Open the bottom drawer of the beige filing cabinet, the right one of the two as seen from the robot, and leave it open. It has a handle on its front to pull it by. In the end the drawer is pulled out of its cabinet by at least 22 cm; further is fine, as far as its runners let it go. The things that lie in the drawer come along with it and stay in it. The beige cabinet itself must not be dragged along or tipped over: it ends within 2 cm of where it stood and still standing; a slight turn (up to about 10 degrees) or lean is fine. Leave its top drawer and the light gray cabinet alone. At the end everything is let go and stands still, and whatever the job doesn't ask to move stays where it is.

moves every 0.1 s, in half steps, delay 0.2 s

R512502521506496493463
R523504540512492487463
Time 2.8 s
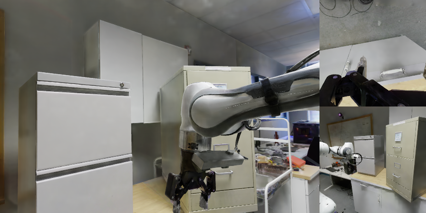C498 R518568381489599502412492453082e617500302

R539506565520488478465
R548506583522484473475
R543502582521484475484
R540500585522484473493
R542498589524482472500
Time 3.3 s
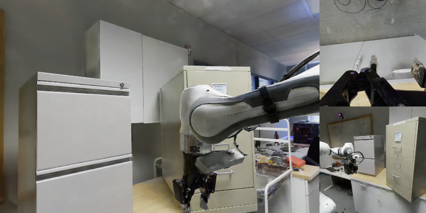C498 R524570389499599511414505449049e616500303

R535496583523484475500
R536498587523482475500
R540498590524482472500
R536496585523482475500
R536498587523482475500
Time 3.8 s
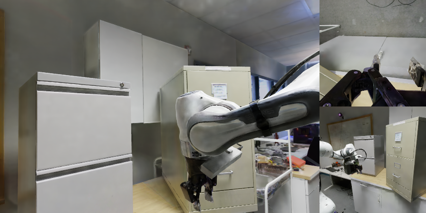C498 R533572403514596524422526444045e612499306

R540498590524482472500
R537498582523484475500
R539502582522482473500
R542504585524480472500
R541504576523482475500
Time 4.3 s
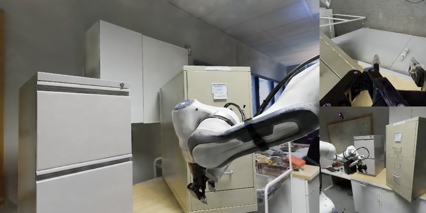C498 R541572418527588539433546443045e609498309

R544504578522482473500
R545504581524482472500
R540502575523482475500
R542504578523482475500
R543504580524482474500
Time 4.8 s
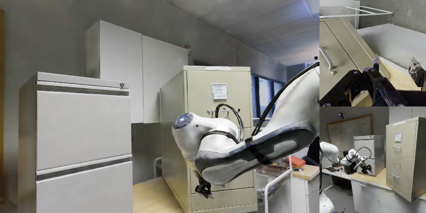C498 R549573432537576554448565445045e607498312

R538504573523486476500
R539506575523486476500
R540506579525484476500
R535506572522486479500
R539508575521486477500
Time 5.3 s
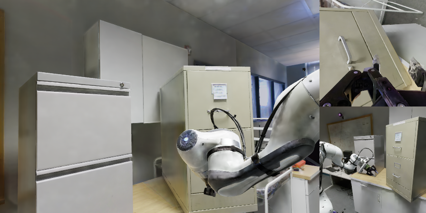C498 R558573446543560568466580450045e604498316

R540506579523484476500
R536506574522484479500
R537508572520486480500
R533506565519486482500
R529506560518488485500
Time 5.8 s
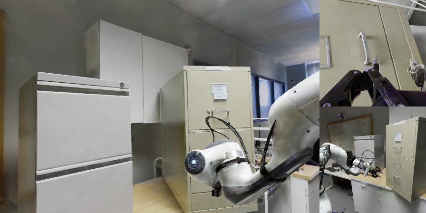C498 R566574460545542579485591460045e602498322

R523504551515488488500
R516504539512492491500
R512500534509492495500
R509498531509494495500
R509496529509494495500
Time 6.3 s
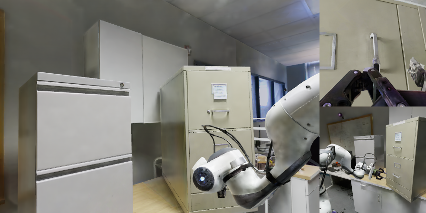C498 R571576469544530585498595468045e601499328

R509496529509494497500
R510496528508496497500
R511496530508496497500
R511496530508496497500
R507494525508496497500
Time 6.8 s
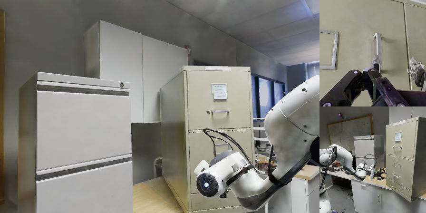C498 R573576472543525587503596471045e601499331

R503494520
R502494516
R501492515
R501492515
R502494512
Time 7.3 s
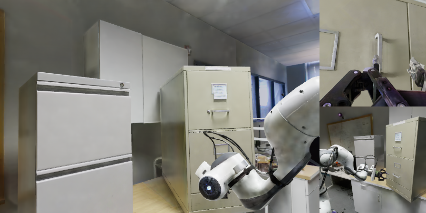C498 R574576474542522588505596473045e601500332

R501496508
R500500504
hold
hold
hold
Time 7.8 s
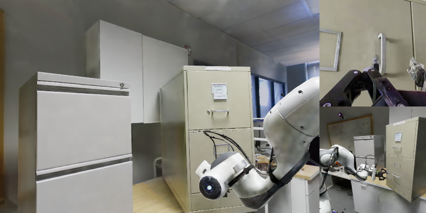C498 R574575476541521589505597475045e601500333

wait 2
R511500519
R522502541
R522504541
R522510547
R515512548
R513510546497498503500
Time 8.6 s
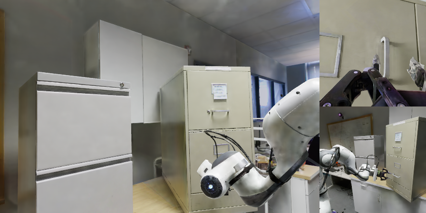C498 R577575480542520588505597476045e601500335

R507508536
R505508532
R503506526
R503506525
R504506522
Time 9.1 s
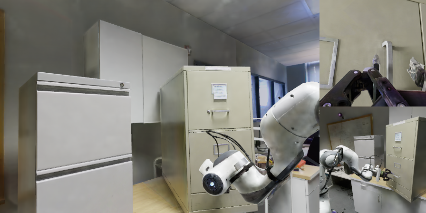C498 R581576486543520588505597476045e601502340

R502506518
R502506518
R502504518
R500504517
R499504513
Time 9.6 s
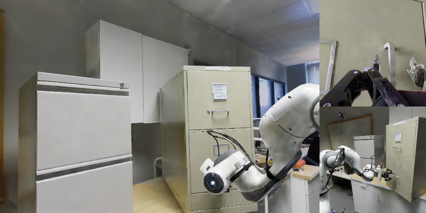C498 R582576490543520588505597476045e601502343

R496504508
R495504504
R495504504
R497502503
hold
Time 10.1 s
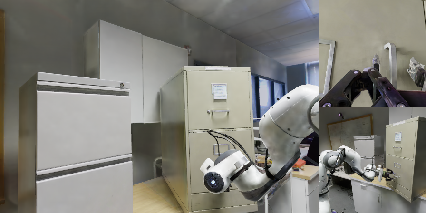C498 R582577491542521588504597475045e601503344

hold
hold
R500500500497500499460
R500500500497502499460
R500500500499502498460
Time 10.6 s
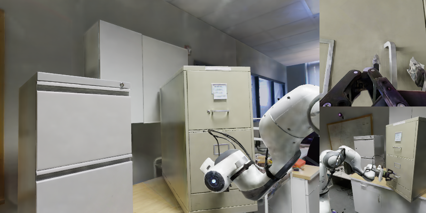C498 R582577492541522588504597475044e601503344

R501500497499502498467
R501502497499502498476
R501500497499502498485
R501502497497502499490
R501502497497502499489
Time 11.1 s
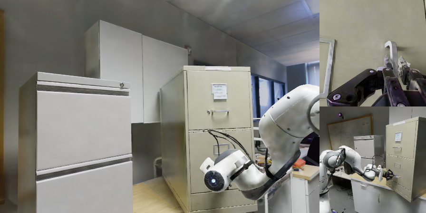C498 R582577492541521589504597475012e601503344

R501502497497502499489
R501502497
R501502497
R501502497
R501502497
R505502483
R507502472
R510502447
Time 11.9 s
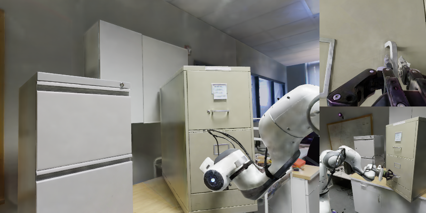C498 R582577492542522588504596474012e601503344

R514502422
R520502392
R523502366
R525502365
R526502356
R526502352
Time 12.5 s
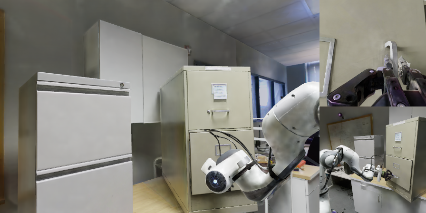C498 R583577486542523588505596473012e602501339

R524502363
R525502361505502502490
R524502357506502504490
R522502370506502504490
R524502363506502504490
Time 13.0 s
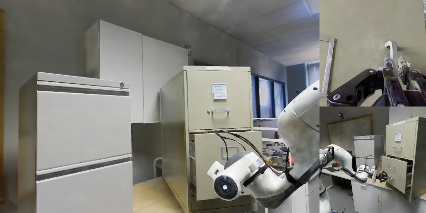C498 R586577470542524588506596472012e604499325

R524502359506502504490
R522502370506502504490
R523502366506502504490
R523502361507502502490
R522502375507500502490
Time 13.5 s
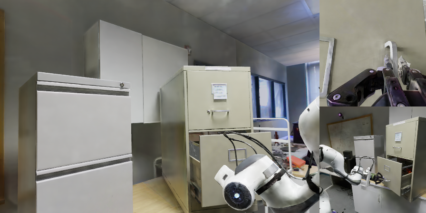C498 R588577455542524588505596472012e608498310

R520502375507500502490
R519502384507500502490
R517502391
R515502403
R513502419
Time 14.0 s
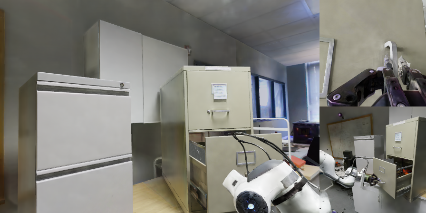C498 R591577440542524588504596472012e612501295

R512502427
R511502436
R508502442
R508502446
R508502446
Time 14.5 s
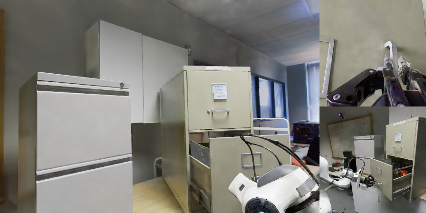C498 R592577432542524588504596472012e616505285

R508502448
R507502450
R507502455
R505502462
R505502466
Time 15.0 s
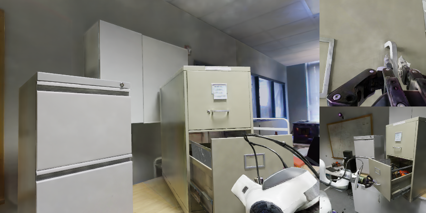C498 R593577428542524588504596472012e618507281

R503502469
R504502471
R504502471
R504502471
R504502471
R501498468504500500540
R499496464504500500540
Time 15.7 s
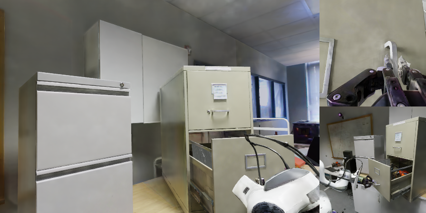C498 R593577427542524588504596472012e619508279

R493486453504500500540
R494472449506500500540
R494460444508500499540
R495454440510500498540
R501458444510502498535
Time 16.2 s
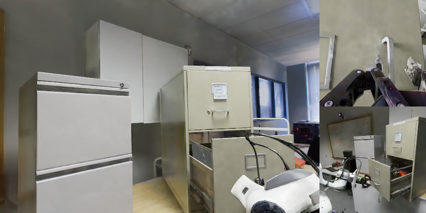C498 R590576423541526587504595470043e621510276

R505464449510502498527
R511476462508502499518
R516486473508502499509
R518492480508504499500
R518496485508504497500
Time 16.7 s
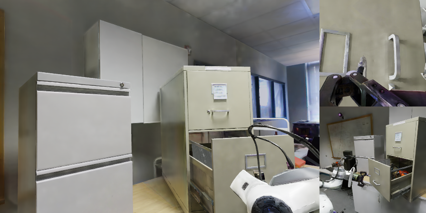C498 R587570417540525588504596471082e627516269

R517496487506504498500
R515496488506504498500
R513496489506502500500
R507496491
R504496494
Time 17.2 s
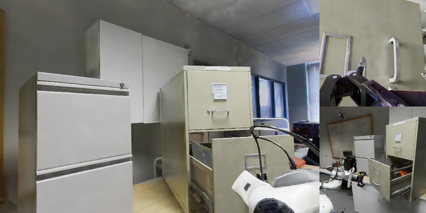C498 R588570416541523588504596472082e628518268

hold
hold
hold
R497502503
R497502503
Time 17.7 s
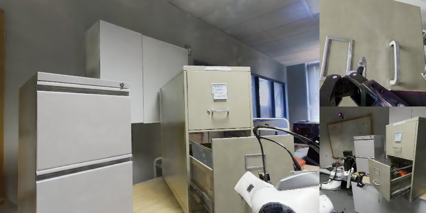C498 R589569414542522588504597474082e630520266

R497502503
R497502503
R497502503
R499502503
R499502503
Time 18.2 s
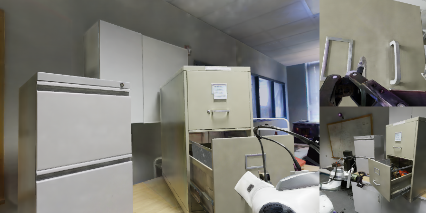C498 R589569414542522588504597475082e630520266

R499502503
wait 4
R499496503
R499496503
hold
hold
hold
